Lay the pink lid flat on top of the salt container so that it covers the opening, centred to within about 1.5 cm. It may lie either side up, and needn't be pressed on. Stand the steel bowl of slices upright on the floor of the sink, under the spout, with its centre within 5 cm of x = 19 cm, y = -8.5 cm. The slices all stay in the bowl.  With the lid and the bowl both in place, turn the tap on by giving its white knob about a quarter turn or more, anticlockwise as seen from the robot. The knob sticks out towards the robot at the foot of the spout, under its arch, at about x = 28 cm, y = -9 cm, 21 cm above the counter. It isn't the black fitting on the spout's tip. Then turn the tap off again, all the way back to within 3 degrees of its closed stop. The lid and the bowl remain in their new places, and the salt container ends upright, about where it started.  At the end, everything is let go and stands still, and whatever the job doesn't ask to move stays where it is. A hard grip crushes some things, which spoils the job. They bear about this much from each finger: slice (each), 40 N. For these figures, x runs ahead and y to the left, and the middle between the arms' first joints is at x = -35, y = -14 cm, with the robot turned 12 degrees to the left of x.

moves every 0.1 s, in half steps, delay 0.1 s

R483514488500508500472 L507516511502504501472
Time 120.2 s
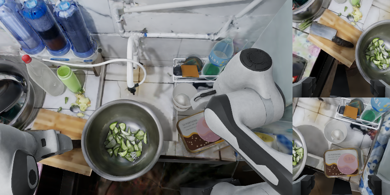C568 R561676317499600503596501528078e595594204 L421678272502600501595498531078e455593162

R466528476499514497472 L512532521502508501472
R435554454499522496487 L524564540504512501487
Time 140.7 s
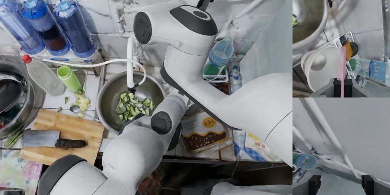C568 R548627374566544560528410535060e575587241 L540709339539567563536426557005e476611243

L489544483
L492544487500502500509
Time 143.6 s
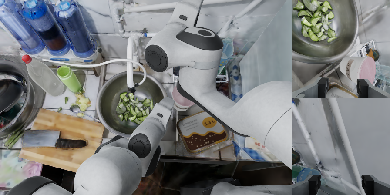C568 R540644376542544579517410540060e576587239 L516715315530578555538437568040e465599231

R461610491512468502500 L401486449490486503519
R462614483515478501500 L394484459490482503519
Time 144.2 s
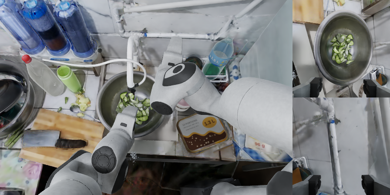C568 R528681370521531593509405530060e573590254 L482709303516584551524446581058e453589211

R457606472522492497500 L391474496490476503500
R452594473526492498500 L403476494492478504500
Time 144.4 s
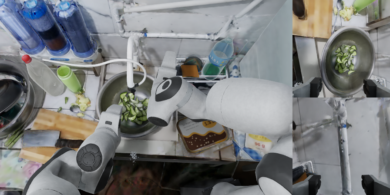C568 R523693367519525595507403524060e571593263 L469706303511586549517449585058e449588205

R441558475535490495500 L435486492493486502500
R432532476541490491500 L456490498496490501500
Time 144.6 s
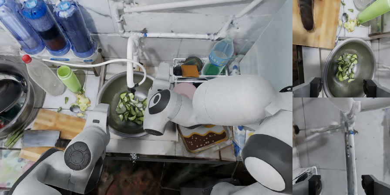C568 R518701364516514598505401514060e566598272 L460704303506588548511452587058e446587201

R422500480548488491500 L485496499
R423486484549488492500
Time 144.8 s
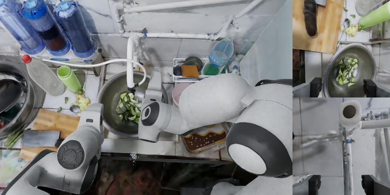C568 R510703361512498599502400498060e561603279 L457703302505588547508453588058e445587199

R446486492536492493500
R466494495521496495500
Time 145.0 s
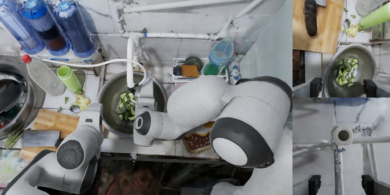C568 R502701360508481598500402481060e555608283 L456703302505588547508453588058e445587198

R489494501508498496500
R497496501
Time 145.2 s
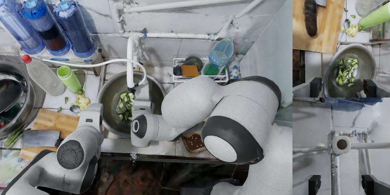C568 R499701359506475597499403475060e552611284 L457703302505588547508453588058e445587198

hold
hold
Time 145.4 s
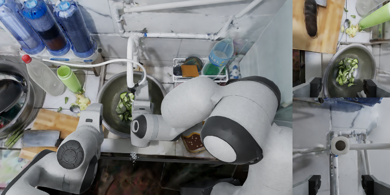C568 R499701359506475597499403475060e552611284 L456703302505588547508453588058e445587198

R490498509
R481496519
R464494536
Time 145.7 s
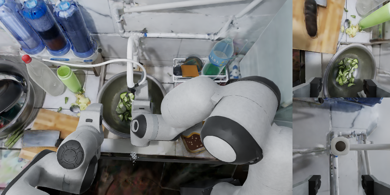C568 R498700360506475597499403475060e552611284 L456703302505588547508453588058e445587198

R455494544
R458494543
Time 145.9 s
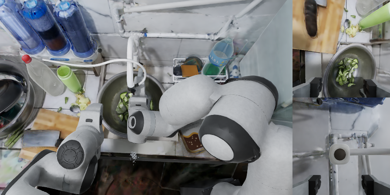C568 R494699364506475597499403475060e551613285 L456703302505588547508453588058e445587198

R463494534
R478496520
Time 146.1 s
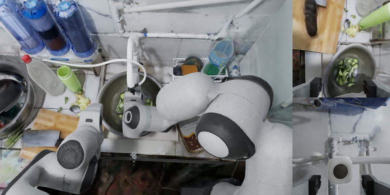C568 R490698368506475597499403475060e550615287 L456703302505588547508453588058e445587198

R485498514
R495500507500500500489
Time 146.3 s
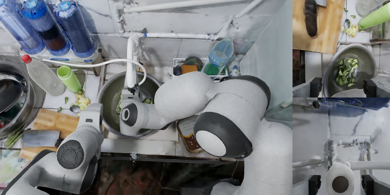C568 R488698370506475597499403475060e550616287 L456703302505588547508453588058e445587198

R497502503500500500489
R500502500501500498494
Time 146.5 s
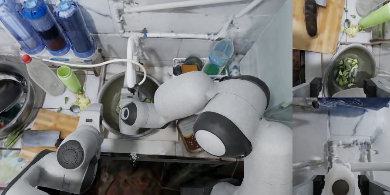C568 R488698371506475597499403475047e549616287 L456703302505588547508453588058e445587198

hold
R499500502500500500491
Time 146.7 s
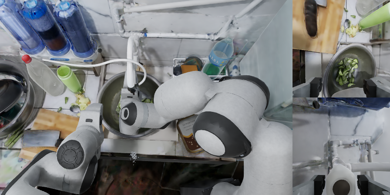C568 R488698371506475597498403475042e549616288 L456703302505588547508453588059e445587198

hold
R499500502500500500495
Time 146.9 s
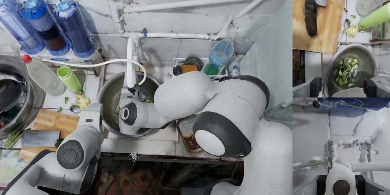C568 R488698371506475597499403475039e549616288 L456703302505588547508453588059e445587198

hold
R500500500500504483500
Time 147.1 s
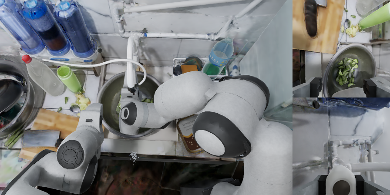C568 R488698371506475597499403475037e549616288 L456703302505588547508453588059e445587198

R500500500497508465500
R500500500496516437500
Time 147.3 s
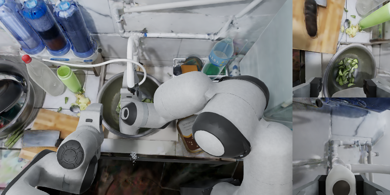C568 R488698371506474596489404475036e549616287 L456703302505588547508453588059e445587198

R500500500493522415500
R500500500493526411500
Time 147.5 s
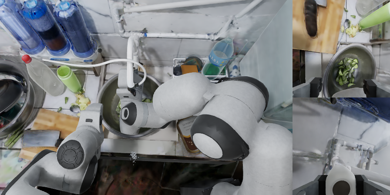C568 R487698371505474596462410478036e548615286 L456703302505588547508453588059e445587198

R502500501493526411500
R502500501493526409500
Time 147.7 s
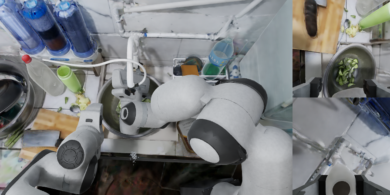C568 R487698371506474596432428485036e546615284 L456703302505588547508453588059e445587198

R502502501493524409500
R502502501493524411500
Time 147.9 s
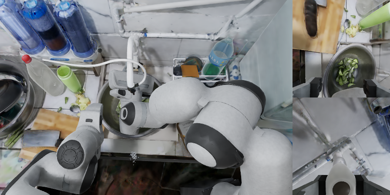C568 R487698371506474596410456493036e544615282 L456703302505588547508453588059e445587198

R502502501493526411500
R502502501496520433500
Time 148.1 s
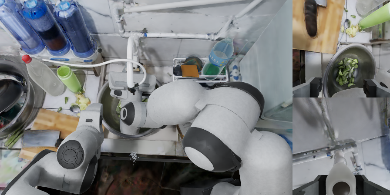C568 R487698371505474596401489502037e543614281 L456703302505588547508453588059e445587198

R504502501496514456500
R504502501497506478500
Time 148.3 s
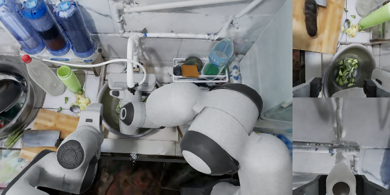C568 R487698371506474596401511509037e542614280 L456703302505588547508453588059e445587198

R504502501
hold
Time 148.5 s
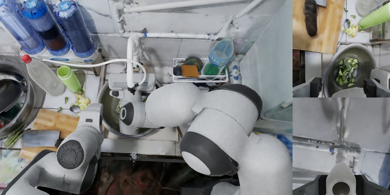C568 R487698371506474596402517510037e542614279 L456703302505588547508453588059e445587198

hold
hold
hold
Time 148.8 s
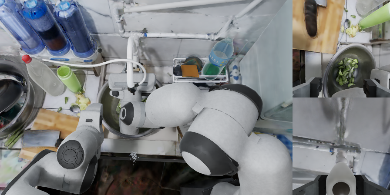C568 R487698371506474596402517510037e542614279 L456703302505588547508453588059e445587198

hold
hold
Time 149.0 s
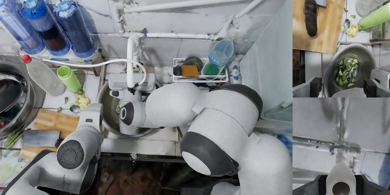C568 R487698371506475597402517510037e542614279 L456703302505588547508453588059e445587198

R502500501500496517500
R502500501503492535500
R502500501504484563500
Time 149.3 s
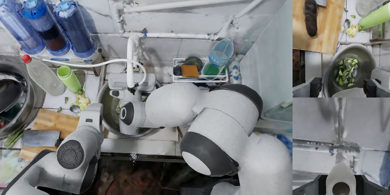C568 R487698371506475597401508508037e542614279 L456703302505588547508453588059e445587198

R502500501507478585500
R502500501507476591500
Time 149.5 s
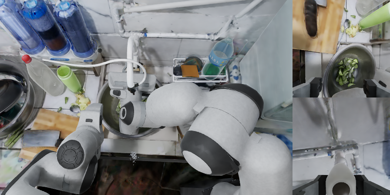C568 R487698371506475597402481501037e542614280 L456703302505588547508453588059e445587198

R502500501508476594500
R503500499506476593500
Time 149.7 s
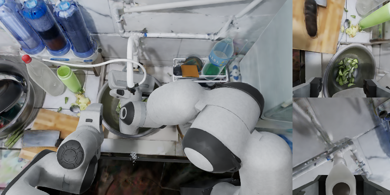C568 R487698371506475597415449492036e543614281 L456703302505588547508453588059e445587198

R503500499509476592500
R503500499508476587500
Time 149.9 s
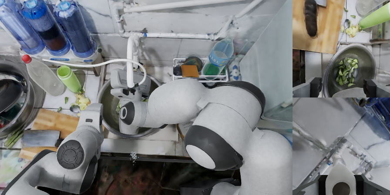C568 R487698371506475597439423484036e544614282 L456703302505588547508453588059e445587198

R503500499507478583500
R503500499505482565500
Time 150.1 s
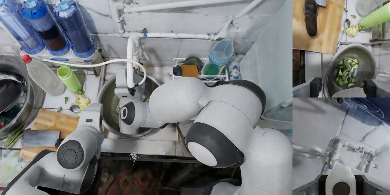C568 R487698371506475597468408478036e545615283 L456703302505588547508453588059e445587198

R503500499504488550500
R503500499503492535500
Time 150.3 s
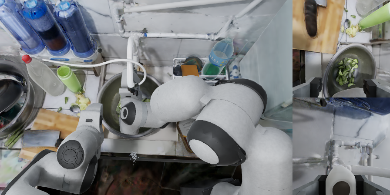C568 R487698371505475597491403475036e546615284 L456703302505588547508453588059e445587198

R502500501502494526500
R500500500502496513500
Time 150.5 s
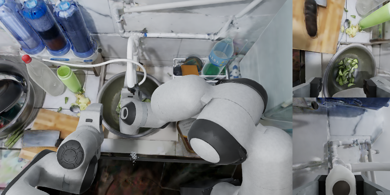C568 R488698371506475597503403475037e547615284 L456703302505588547508453588059e445587198

hold
R499500497502500501521
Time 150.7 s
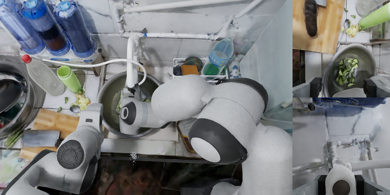C568 R488698371506475597506403475037e547615285 L456703302505588547508453588059e445587198

R499500497502500501521
R502498494503500499512
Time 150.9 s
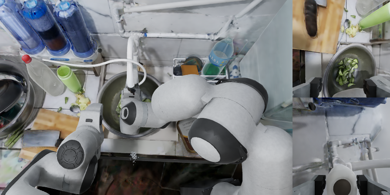C568 R488699371506475597506403475053e547615285 L456703302505588547508453588059e445587198

R504498489501500496500
R517500476501502490500
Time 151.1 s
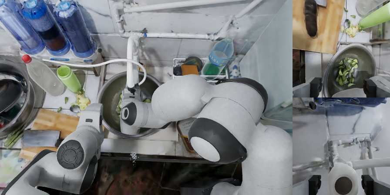C568 R489699371506475597506403475058e547615285 L456703302505588547508453588059e445587198

R529500466501504485500
R539502454501502492500
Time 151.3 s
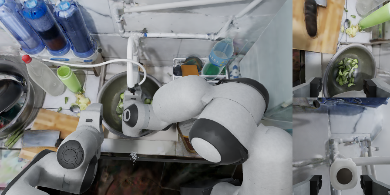C568 R491700369506475597501403475057e547614284 L456703302505588547508453588059e445587198

R541504449
R533502461
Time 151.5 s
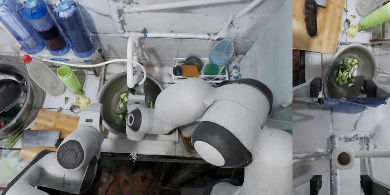C568 R496701364506475597498403475057e548612282 L456703302505588547508453588059e445587198

R520500473
R503496491
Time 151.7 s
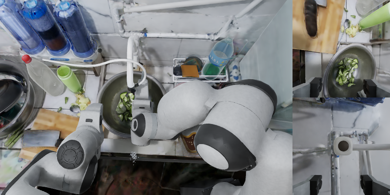C568 R499702360506475597498403475057e549611281 L456703302505588547508453588059e445587198

R498494495
R492492497
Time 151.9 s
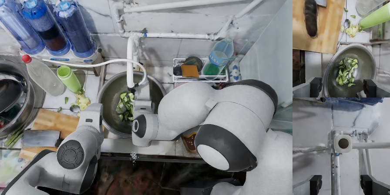C568 R500702360506475597498403475057e549610281 L456703302505588547508453588059e445587198

R492494497
R495494496
